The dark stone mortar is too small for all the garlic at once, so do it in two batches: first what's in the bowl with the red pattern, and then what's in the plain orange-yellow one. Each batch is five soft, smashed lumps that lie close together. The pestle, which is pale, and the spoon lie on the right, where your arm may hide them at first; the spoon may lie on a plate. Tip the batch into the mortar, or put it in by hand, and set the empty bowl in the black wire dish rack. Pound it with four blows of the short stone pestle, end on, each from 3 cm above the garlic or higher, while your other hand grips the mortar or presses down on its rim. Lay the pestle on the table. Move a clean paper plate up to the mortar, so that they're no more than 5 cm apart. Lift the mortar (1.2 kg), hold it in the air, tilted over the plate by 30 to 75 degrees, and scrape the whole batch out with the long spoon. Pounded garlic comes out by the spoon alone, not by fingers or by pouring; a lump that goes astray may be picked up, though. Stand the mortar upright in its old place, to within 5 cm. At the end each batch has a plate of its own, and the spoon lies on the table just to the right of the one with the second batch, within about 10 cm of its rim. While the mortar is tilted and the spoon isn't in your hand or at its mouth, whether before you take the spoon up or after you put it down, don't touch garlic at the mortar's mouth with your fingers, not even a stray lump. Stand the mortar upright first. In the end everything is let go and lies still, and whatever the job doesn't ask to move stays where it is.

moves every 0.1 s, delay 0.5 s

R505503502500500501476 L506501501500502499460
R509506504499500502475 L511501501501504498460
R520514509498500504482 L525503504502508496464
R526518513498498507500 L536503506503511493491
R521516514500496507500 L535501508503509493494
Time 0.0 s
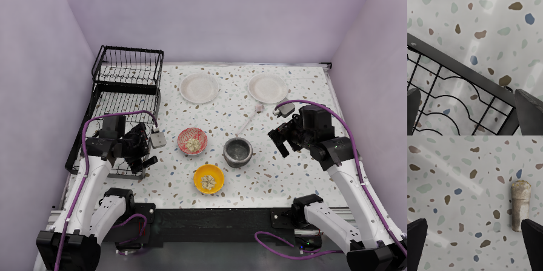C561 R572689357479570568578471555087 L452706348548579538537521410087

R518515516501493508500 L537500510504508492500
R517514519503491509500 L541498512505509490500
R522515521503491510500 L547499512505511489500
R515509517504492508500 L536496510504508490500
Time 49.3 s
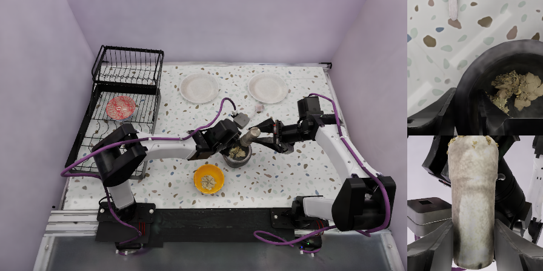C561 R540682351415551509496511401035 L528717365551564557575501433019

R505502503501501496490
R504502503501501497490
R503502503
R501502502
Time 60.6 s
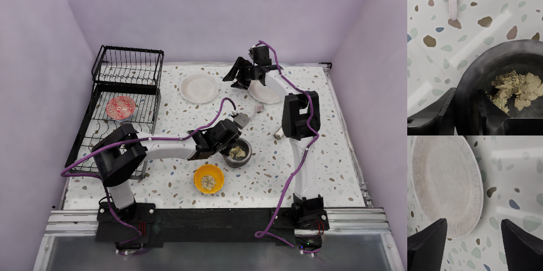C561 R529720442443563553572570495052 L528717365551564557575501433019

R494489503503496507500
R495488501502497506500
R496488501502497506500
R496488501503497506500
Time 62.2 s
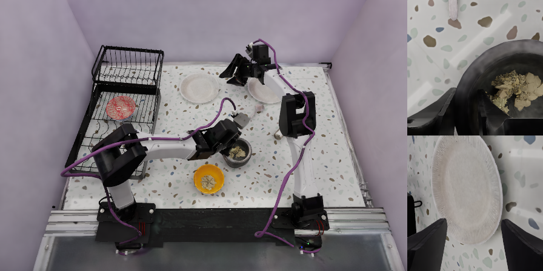C561 R525717446434555551565576503052 L528717365551564557575501433019

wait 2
R501506500500501500485
R501510500500501500485
R501522499500501500489
R502534498
R502545496
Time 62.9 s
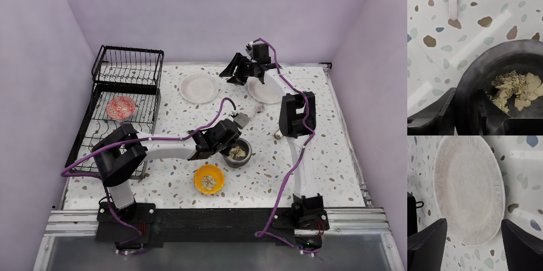C561 R525717446434554552565576503052 L528717365551564557575501433019

R500547497
R500539498
R495531497
R491524496
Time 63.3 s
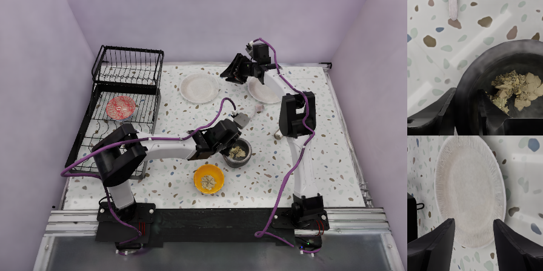C561 R525717447434553553564576505038 L528717365551564557575501433019

R486517496
R486516496
R483517493497500499500
R485517493497500499500
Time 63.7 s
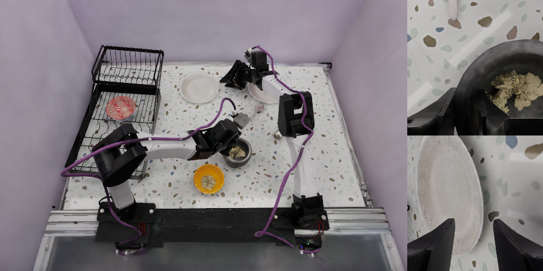C561 R525726446434553553564576504038 L528717365551564557575501433019

R486514495497500499500
R488511496
R488510498
R487508498
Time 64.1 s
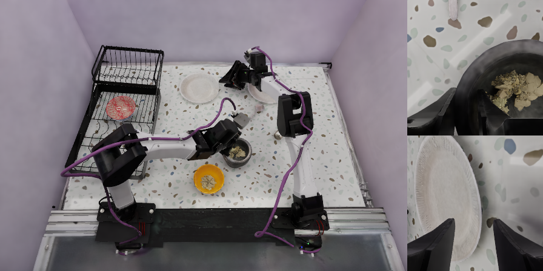C561 R524727447434552554564576504038 L528717365551564557575501433019

R487506498
R490507497
R492508497
R495509497
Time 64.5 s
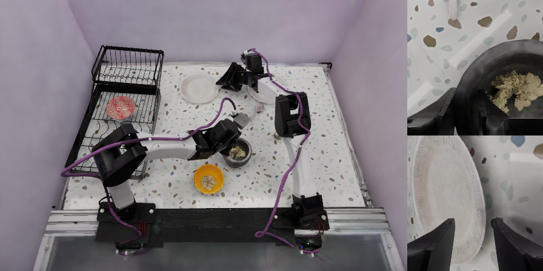C561 R521729446434553553565576504038 L528717365551564557575501433019

R495508498
R495508497
R495508497
R496508497
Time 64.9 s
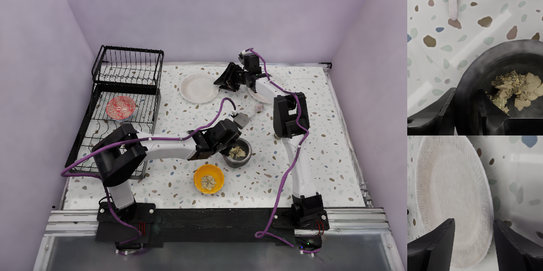C561 R518728446434553553565576504038 L528717365551564557575501433019

R497506498
R499504499
hold
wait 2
R501500500500500500463
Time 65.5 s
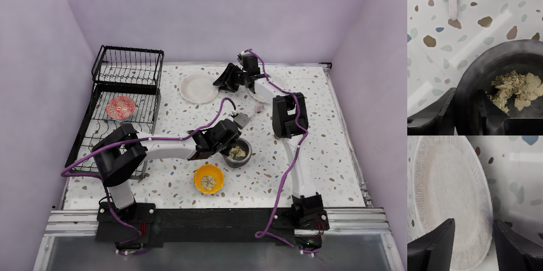C561 R517730446434554553565576503038 L528717365551564557575501433019

R501500500500500500463
R501500500500500500477
hold
R501502499
R502503499
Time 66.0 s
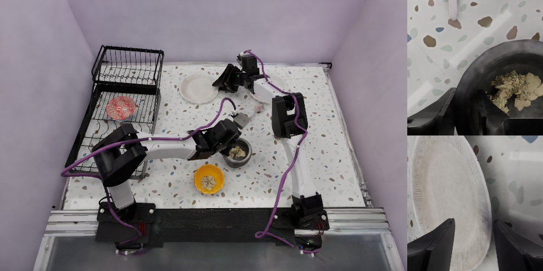C561 R517730446435554553565576503024 L528717365551564557575501433019

R502499499500500500496
R503495499500500502496
R504485498499500506496
R505474498499500511496
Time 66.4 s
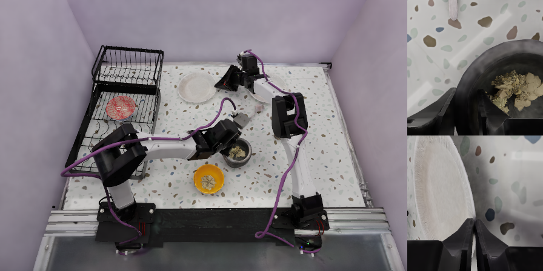C561 R517730446434554553564577502005 L528717365551564557575501433019

R505465488499500515496
R508456481500500518497
R510451470502500517497
R507447465505499515497
R504450467507499513498
R502453466508498512498
R502457465509499511498
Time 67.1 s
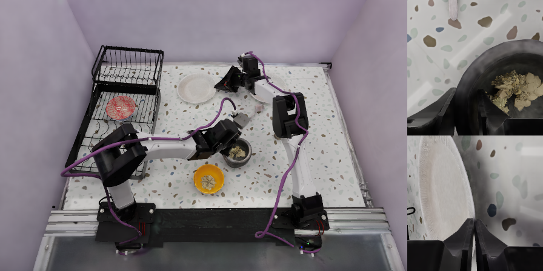C561 R517730443431552551559581498004 L528717365551564557575501433019

R503462460508499511498
R501464472508499509498
R499465473509498509498
R499468469509498508498
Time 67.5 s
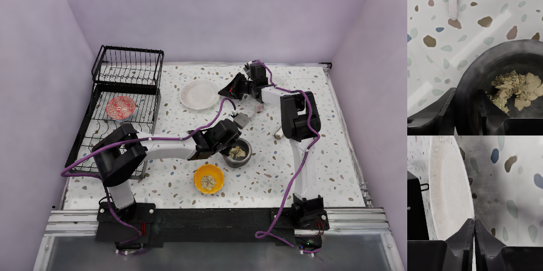C561 R520725432427547550551586494003 L528717365551564557575501433019

R500473456507498508498
R500473468507498507498
R498473470508498507498
R495476468509498506498
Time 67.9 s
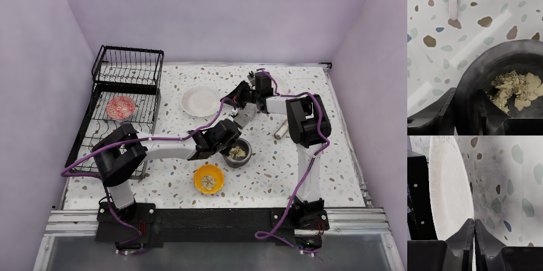C561 R522723420426544551547588494003 L528717365551564557575501433019

R496483455507497505498
R495482466506497505498
R496482470507498504498
R498484470508499504498
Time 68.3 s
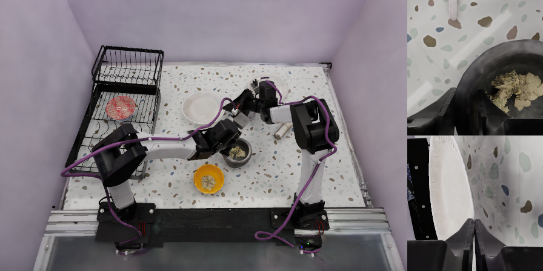C561 R524722410425540552544589494003 L528717365551564557575501433019

R499489463507499503498
R499494467506499503498
R500494477507500502498
R501495484507500502498
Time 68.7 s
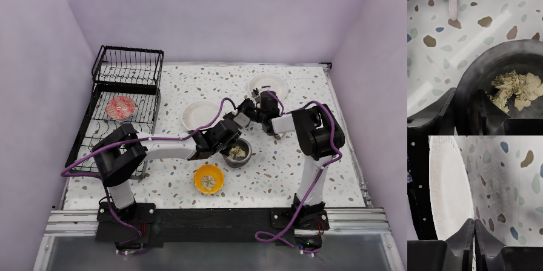C561 R524723398424540551543590495003 L528717365551564557575501433019

R501493489507500502498
R500492493507500502498
R500493496507500502498
R500497497506499501498
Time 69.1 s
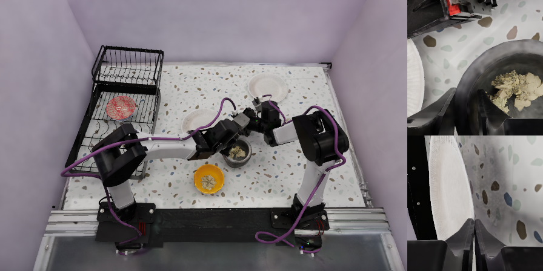C561 R524725388423540550544590495003 L528717365551564557575501433019

R500500496505499500498
R501504495504499500498
R502507495503499499498
R502508494503499499498
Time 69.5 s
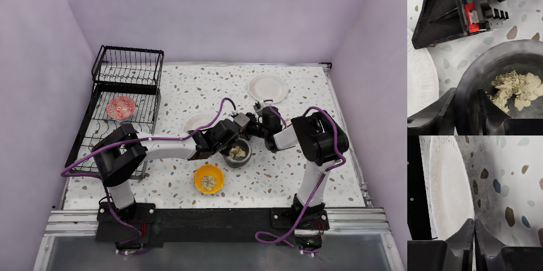C561 R525727385424540552544590496003 L528717365551564557575501433019

R502505495503499499498
R501501495503499500498
R501500495503499500498
R501499495503499501498
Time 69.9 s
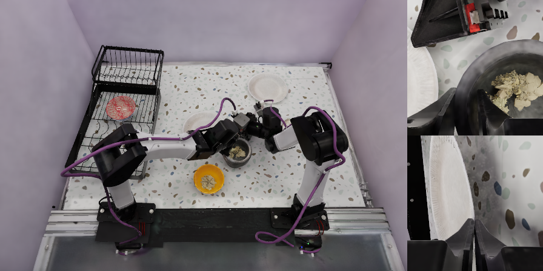C561 R525728385424539553544590498003 L528717365551564557575501433019

R501499495503499501498
R501499495
R501499496
R500498498
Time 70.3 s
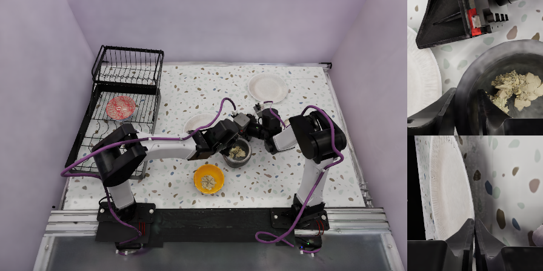C561 R526730385425539553545589498003 L528717365551564557575501433019

R500498499
hold
hold
R499500498
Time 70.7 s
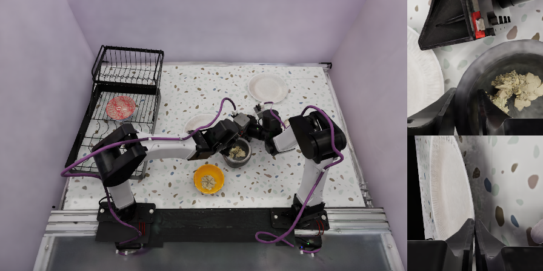C561 R526730384424539553545589499003 L528717365551564557575501433019

R499501498
hold
hold
hold
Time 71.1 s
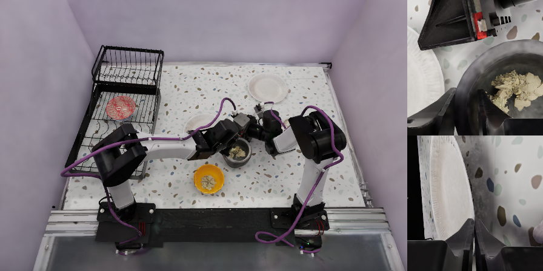C561 R526729384424537553545590501003 L528717365551564557575501433019

hold
R500501500499500499520
R500501500499500499520
R500501500499500499517
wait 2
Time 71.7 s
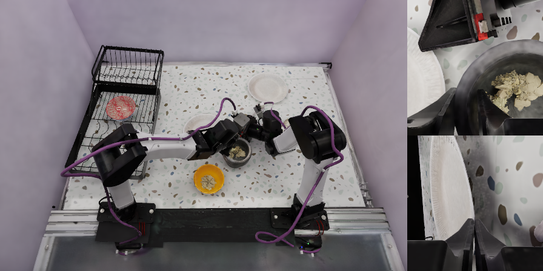C561 R526729384424537553544590501003 L528717365551564557575501433019

hold
hold
R502497502
R504494503
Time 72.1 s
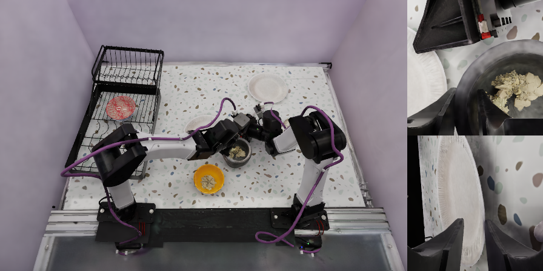C561 R526729384424537553545590501022 L528717365551564557575501433019

R509489503
R512484503
R517474504503500501500
R520468504503500502500
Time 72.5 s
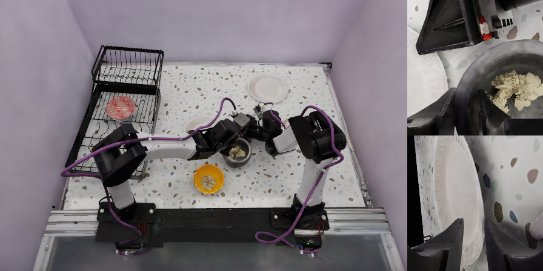C561 R526730383424539552545589500022 L528717365551564557575501433019

R518464502503499501500
R517464500502499500500
R515467500503498496500
R515467503504498493500
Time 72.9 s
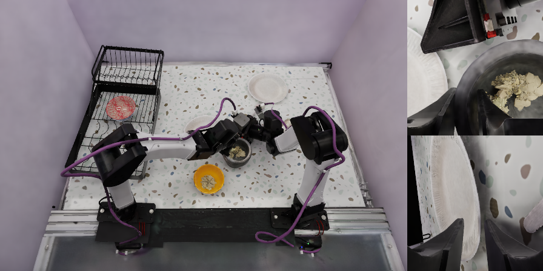C561 R528730383424540552546589499022 L528717365551564557575501433019

R517473506507498489500
R520480507509499485500
R523490507511499481500
R526496509512500478500
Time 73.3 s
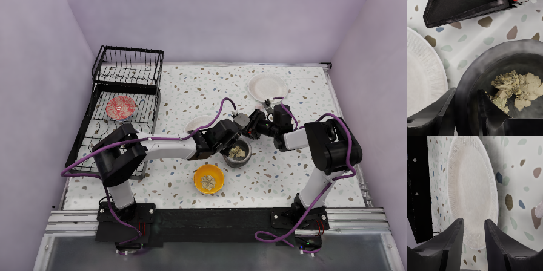C561 R534720384425538553546589501022 L528717365551564557575501433019

R528497512514501476500 L502500498501500501490
R530496514516502475500 L503499497503500502490
R530495515517502474500 L505496494507500506490
R531493516518501474500 L507494491511500509490
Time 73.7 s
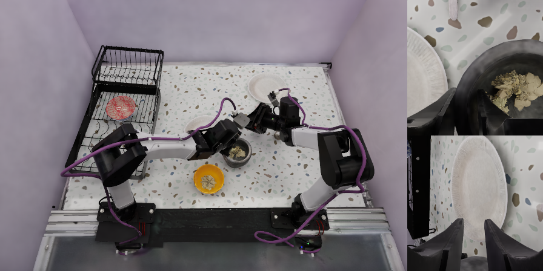C561 R538713385427542554554584508022 L528717365551564557575501433019

R531492518518501474500 L510491488515501513490
R532490518518502474500 L513490486517502515490
R532489519518502474500 L515491485519504517490
R532488519519502474500 L515492485519505517490
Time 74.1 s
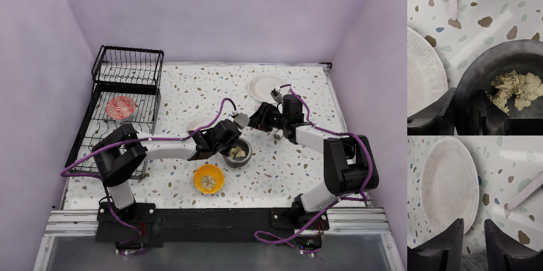C561 R544714386436550558570569517022 L528716365550564558575502433019

R532488519519502474500 L515493486519507516490
R532488518519502474500 L515495487518508516490
R532489517519502474500 L515496487518510515490
R532490516519502474500 L515496486518512515490
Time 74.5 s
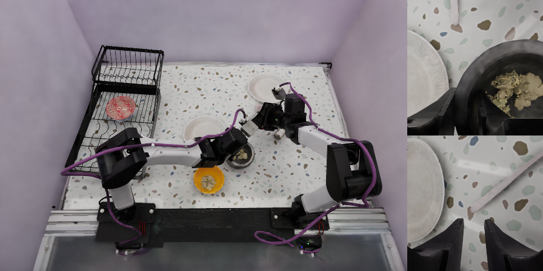C561 R552715388448556565584548526022 L531713361544559568573520435019

R524492512515502481500 L514495487517514513490
R516493509511502488500 L513494488517515512490
R510491508508502494500 L510487490515516509490
R506491506507502497500 L510480492514517507490
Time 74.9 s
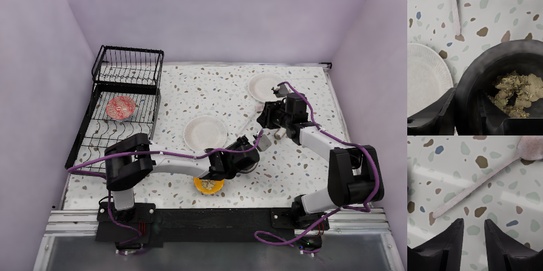C561 R559714391460557572592523532022 L535709356542550576563544436019

R505491505506502499500 L509468494512517504490
R504491505505502499500 L508459496509516501490
R503492504504502500500 L508455498506513497490
R502494504503501500500 L509448500504510492490
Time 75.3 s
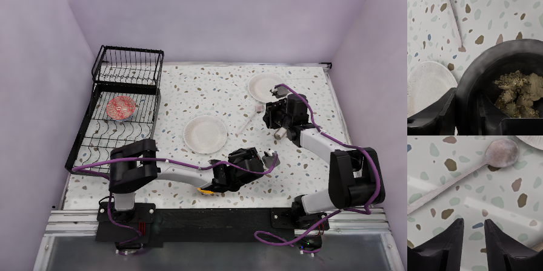C561 R565714393469555577594503535022 L539708350547543577546563437018

R501497502 L511443502503507487490
L512439504503505484490
L514435506502503480490
R501502499 L516432507502502478490
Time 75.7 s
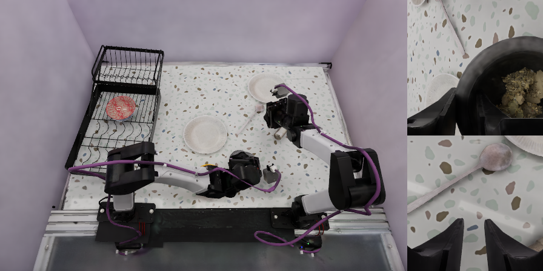C561 R565712394471554579594500534022 L540708346555544572523574437018

R501502499 L517429508502500476490
R501502499 L518428509502499474490
L519428510503497473490
L520428511503496471490
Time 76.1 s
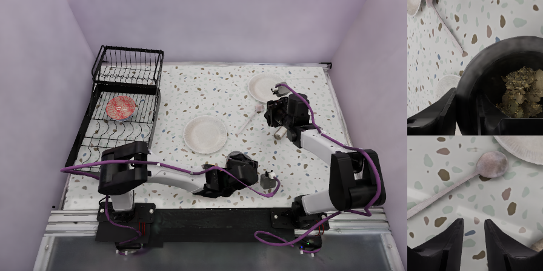C561 R566711395471551581594499534022 L538708344557550565506577436018

L520428511503496471490
L520428511503496471490
L520428511503495471490
L520428511503495471490
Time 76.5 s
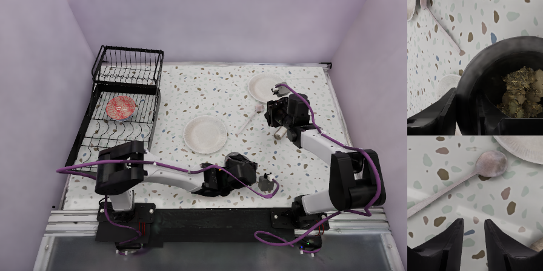C561 R566711395471551581594499534022 L537708343557553563500576435018

L522429510503495470490
L524430509504496470490
L526430507504498471490
L527435505505500474490
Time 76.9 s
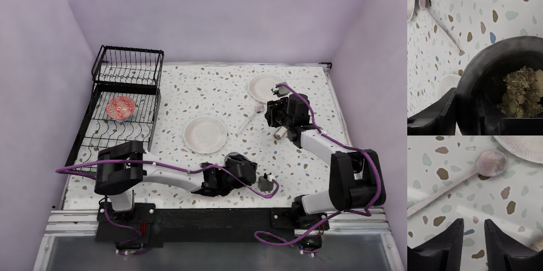C561 R566711395471552581594499534022 L537708343557554562499576435018

L525446504504500477490
L521460504504500481490
L519471504503500484490
L519474503503500485490
